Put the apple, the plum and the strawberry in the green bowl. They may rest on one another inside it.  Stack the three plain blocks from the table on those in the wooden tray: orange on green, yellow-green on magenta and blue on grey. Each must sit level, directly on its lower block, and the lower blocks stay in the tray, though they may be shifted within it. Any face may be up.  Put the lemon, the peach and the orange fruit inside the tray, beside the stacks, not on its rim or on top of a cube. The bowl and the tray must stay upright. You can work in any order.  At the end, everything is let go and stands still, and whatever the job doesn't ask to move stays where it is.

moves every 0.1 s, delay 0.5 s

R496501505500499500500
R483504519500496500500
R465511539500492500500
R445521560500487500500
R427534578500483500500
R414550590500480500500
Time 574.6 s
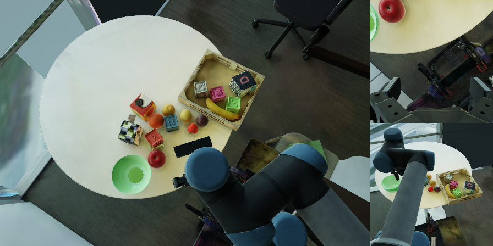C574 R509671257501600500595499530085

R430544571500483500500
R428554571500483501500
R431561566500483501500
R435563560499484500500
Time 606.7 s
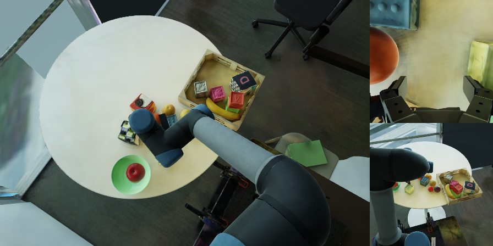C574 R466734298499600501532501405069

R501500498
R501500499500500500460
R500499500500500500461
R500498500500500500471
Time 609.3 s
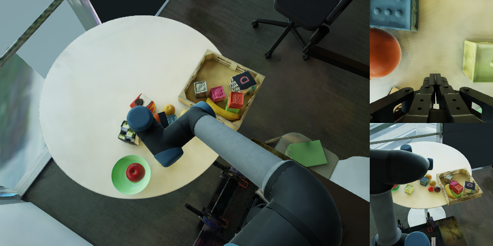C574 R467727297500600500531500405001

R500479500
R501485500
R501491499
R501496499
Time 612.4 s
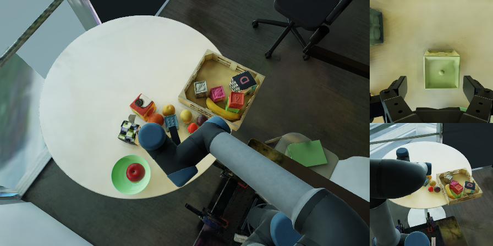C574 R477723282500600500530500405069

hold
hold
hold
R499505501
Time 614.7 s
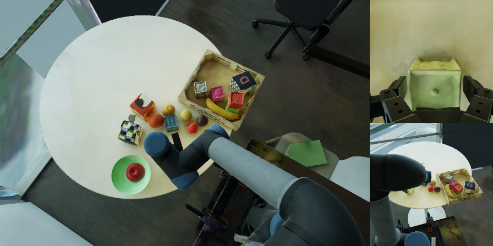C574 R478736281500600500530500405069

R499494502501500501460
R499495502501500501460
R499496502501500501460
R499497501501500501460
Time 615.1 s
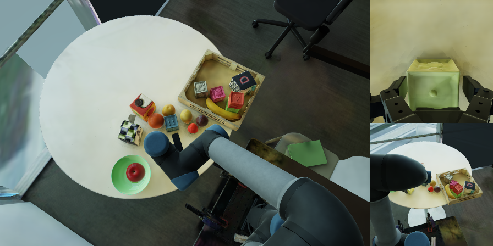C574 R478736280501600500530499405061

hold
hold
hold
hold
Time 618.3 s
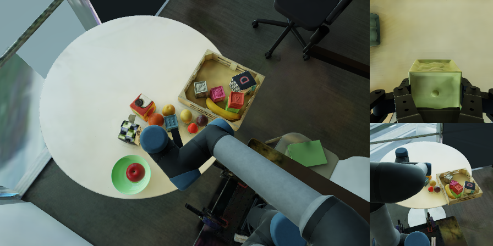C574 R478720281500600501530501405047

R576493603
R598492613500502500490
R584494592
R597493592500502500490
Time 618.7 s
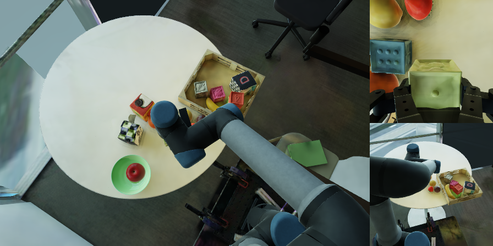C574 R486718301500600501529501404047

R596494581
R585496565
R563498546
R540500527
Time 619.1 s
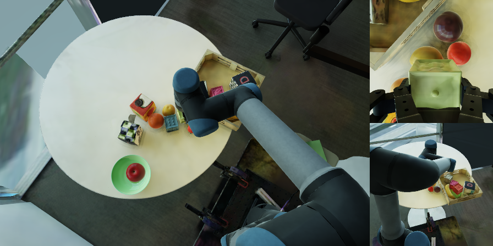C574 R503715325500600500528501404047

R522502514
R511503506
R505503503
R502503501
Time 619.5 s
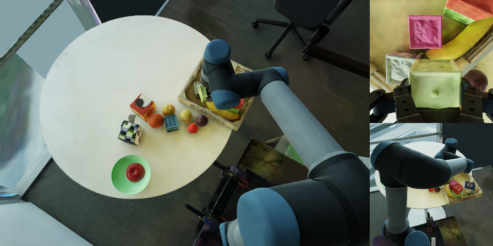C574 R525713345500600501527501404047

R500502500
hold
hold
hold
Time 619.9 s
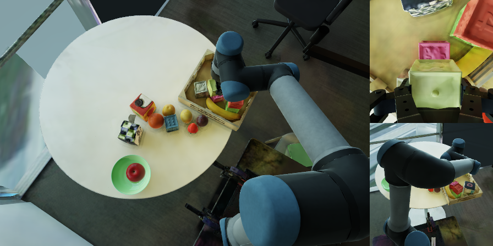C574 R532713350500600501526501404046

hold
hold
R504503501
R510506502
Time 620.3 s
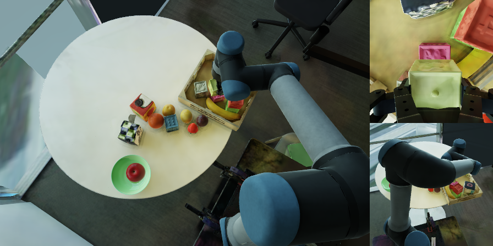C574 R533713351500600500526500404047

R515509504
R516509503
R512511502
R509511501
R505514500
R504515500
R503513500
R502510500
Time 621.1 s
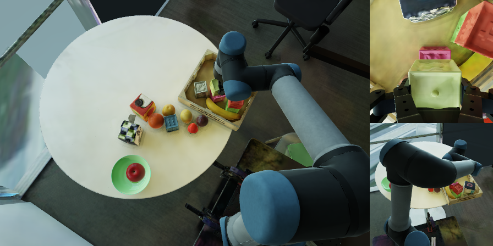C574 R535715351500600501526501404047

R502507500499501500517
R502504499499501500517
R502502499499501500517
R501500499500500500517
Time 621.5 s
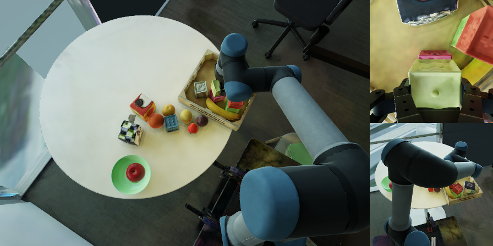C574 R536717352500600501526501404047

R501494499500500500513
R500487500
R500481500
R500475501
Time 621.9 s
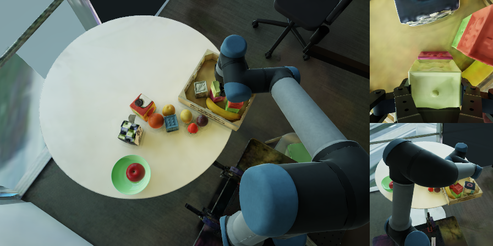C574 R536719352500600500526500403049

R500472501
R499471501
R499470502
R499469502
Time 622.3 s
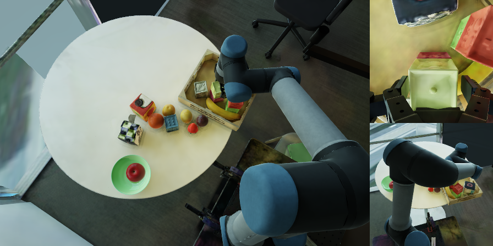C574 R537719351500600499526500403064

R499474502
R499480502
R499485501
R499489501
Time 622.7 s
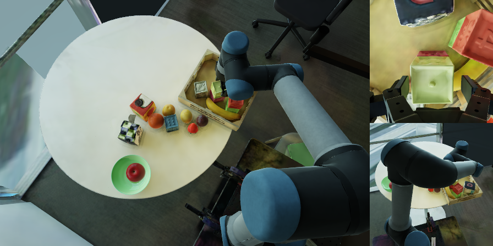C574 R537715351500600499526499403065

R499492501
R499495501
R499498501
hold
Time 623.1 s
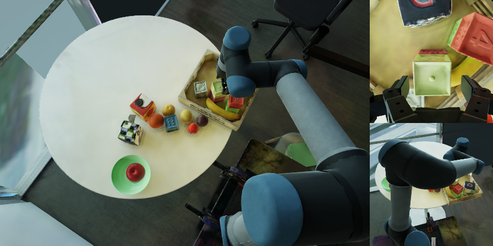C574 R537710351500600499526499403065

hold
R500502500
R500502500
R500502500
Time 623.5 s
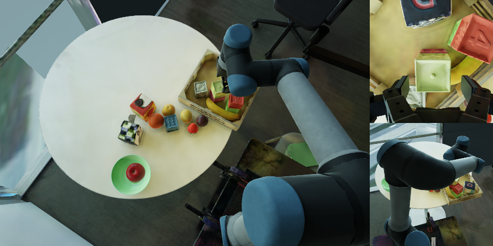C574 R537707351500600500526500403065

R500502499
R500502499
R500502499
R500502499
R494506491499497500500
R478516469499489500500
R460528441500479500500
R447537415500470500500
R444540402501466500500
R453534410501469500500
R468524434501478500500
R482513459500486500500
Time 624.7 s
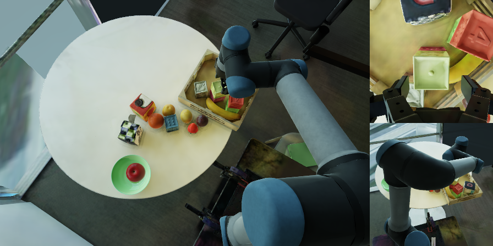C574 R535709349500600500529500404065

R491506478500493500500
R496501490500497500500
R499499496
R500498498
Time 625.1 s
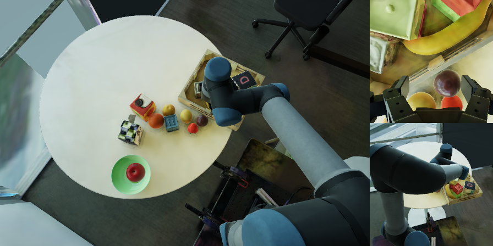C574 R522718328500600500552500415065

R500498500
hold
hold
hold
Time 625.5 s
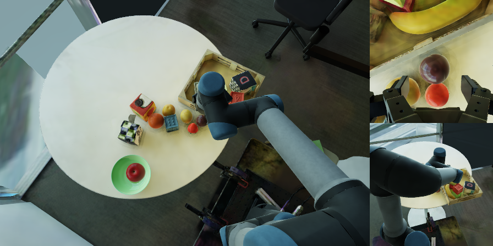C574 R519721321500600499559499419065

hold
hold
R500506501500500500495
R500512501500500500495
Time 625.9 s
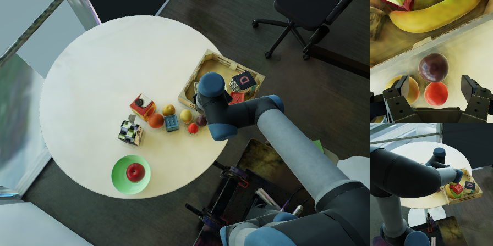C574 R519721320500600500560500420065

R500518500500500500495
R500523499
R501526499
R501527499
R501528498
R501528498
R501528498
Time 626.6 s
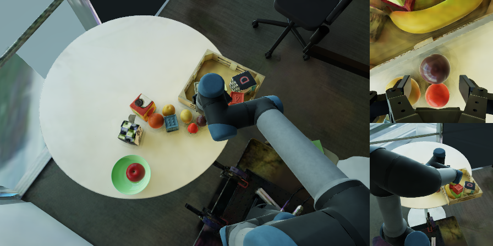C574 R518722321500600500560500420060

R500529498
R500529498
R500529498
R501527498
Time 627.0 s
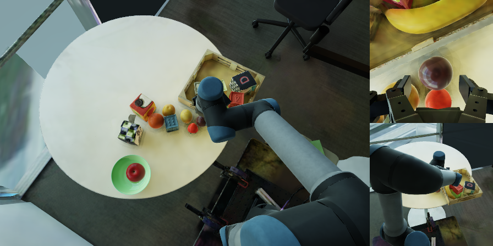C574 R518728321500600501560501420060

R501520498
R501515498
R501510498
R501507498
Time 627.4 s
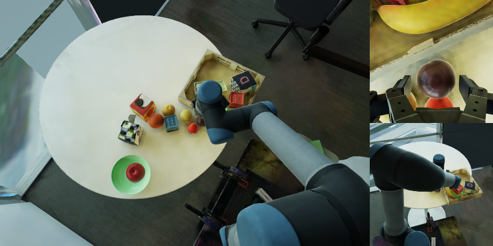C574 R518734321500600501560501420060

R501503498
R501500498
R500500498499500500460
R500500499499500500460
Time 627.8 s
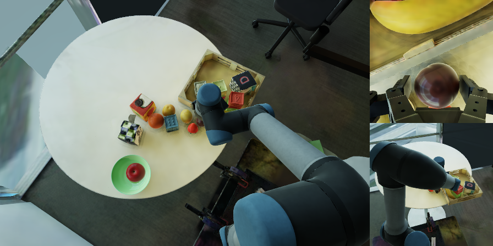C574 R518738321500600501560501420060

R500499499500500500460
R500499500500500500460
R500498499500500500460
R500498500500500500460
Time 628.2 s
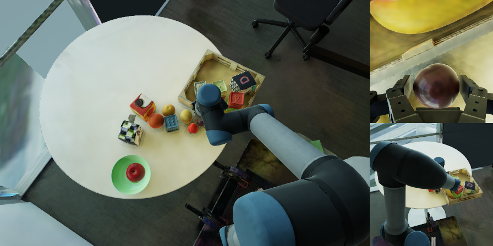C574 R518739321500600500560500420060

R500498500500500500460
R500498500
R500498500
hold
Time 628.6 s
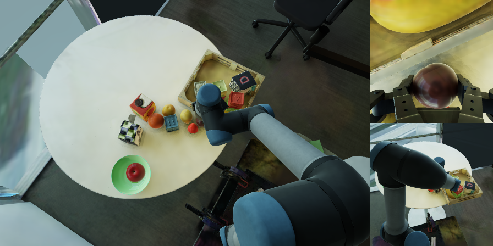C574 R518739320500600500560500420049

hold
R500493500
R500487501
R500482501
R500478501
R500477501
R500476501
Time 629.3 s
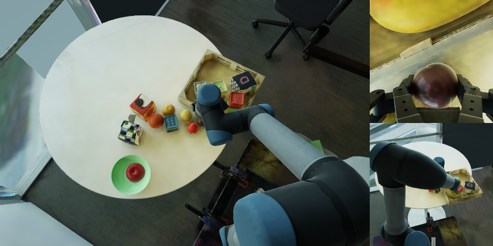C574 R519738320500600500560500420048

R500475501
R500475500
R500481500
R500486500
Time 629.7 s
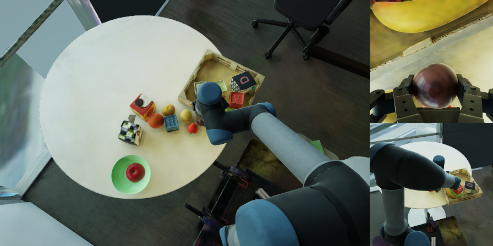C574 R519734320500600500560500420048

R500492501
R500496501
R500498501
hold
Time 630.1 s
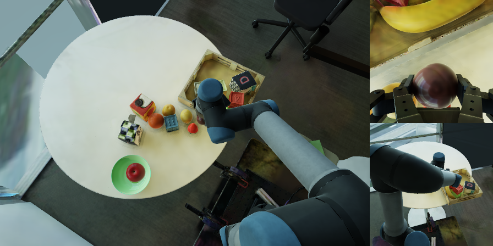C574 R519728320500600500560500420048

hold
hold
hold
R494499498
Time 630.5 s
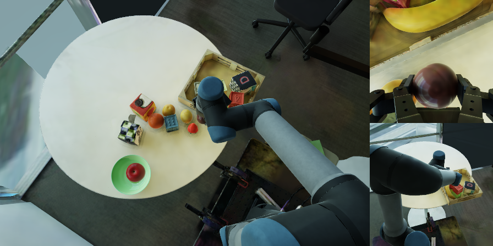C574 R519726320500600500560500420048

R477496492500497500490
R451492482500494500490
R421487467500490500490
R394483448500486500490
R411487454500489500490
R397484437499487499490
R388482418499485499490
R410486430499488499490
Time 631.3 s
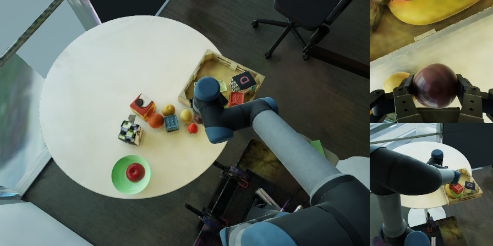C574 R513724319500600500561500421048

R402483411499486499490
R402482395500485500490
R423486413500488500490
R424485401500487500490
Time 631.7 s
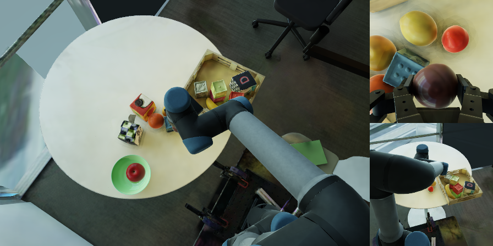C574 R490720308499600501569501428048

R432485399500488499490
R440486401499488499490
R453490417499490499490
R469494442499493499490
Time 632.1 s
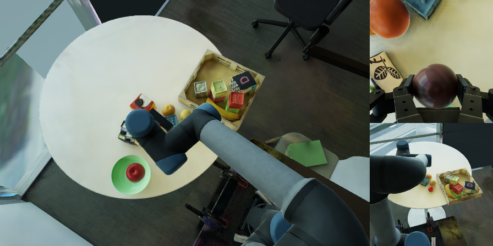C574 R466715288499600500577501436048

R482498464500496499490
R491501480
R496503490
R499503495
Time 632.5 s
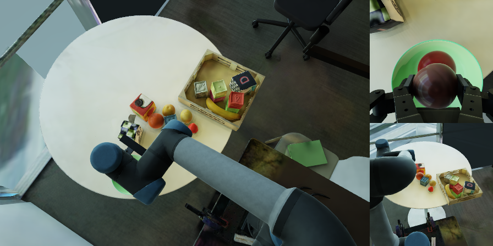C574 R448711264499600500583501445048

R500504497
R500504499
R500503499
hold
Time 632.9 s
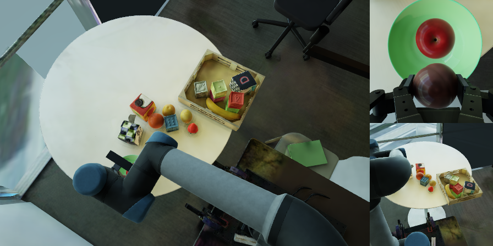C574 R442709254499600500586501449048

hold
hold
hold
hold
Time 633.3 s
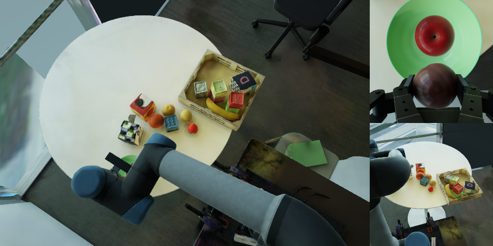C574 R442709253500600500586500449048

R500505501
R500511501
R500517501
R501522500
R501524500
R501526500
R501526500
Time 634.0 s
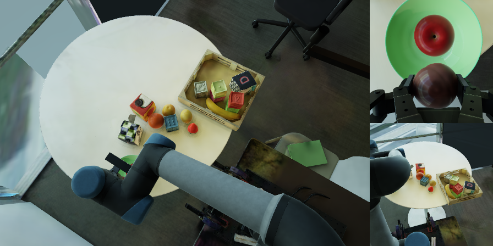C574 R442710253500600500586500449048

R501526500
R502520500
R502516500
R502513500
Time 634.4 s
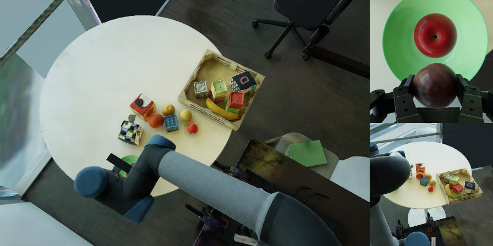C574 R442714253500600501586500449048

R502513500
R501515500
R501512500
R501510500
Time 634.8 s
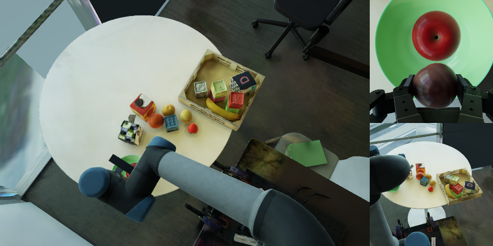C574 R442720253500600501586500449048

R502506500499500500514
R502504500499500500509
R502502500499500500509
R501502500500500500509
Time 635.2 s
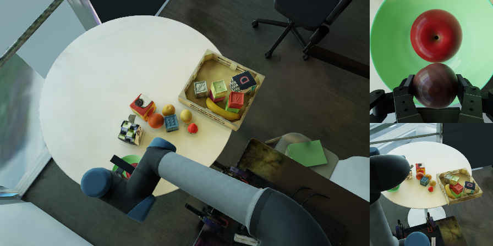C574 R442723253500600501586500449048

R501495500
R501489500
R501483500
R500477500
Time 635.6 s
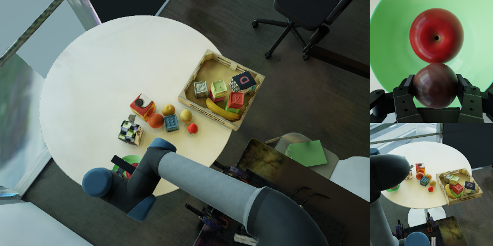C574 R442724253500600500586500449051

R499473501
R499471501
R499476501
R499482501
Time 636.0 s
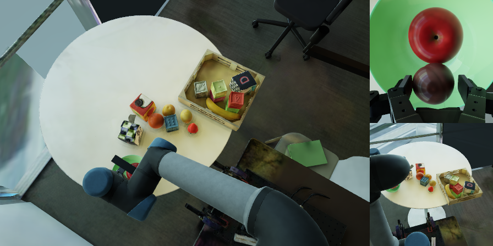C574 R442724253500600500586500449057

R498487501
R498490501
R498492501
R498493501
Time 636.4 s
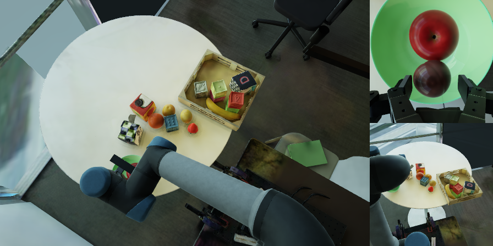C574 R443720252501600500586499449057

R499494501
R499496501
R499497500
hold
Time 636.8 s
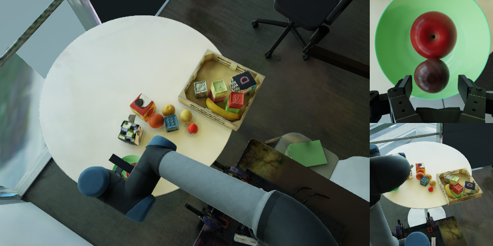C574 R443717252501600500586499449057

hold
hold
hold
hold
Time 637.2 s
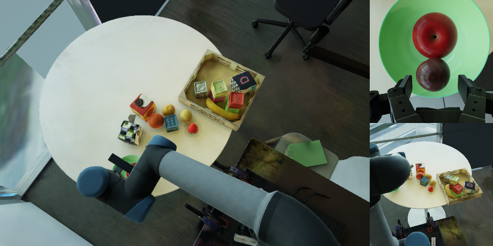C574 R442716253500600500586500449057

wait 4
R502502503
R507503512499499500500
R515505525499497500500
R525506542499495500500
R536508557500492500500
R547509570500490500500
R558510579500488500500
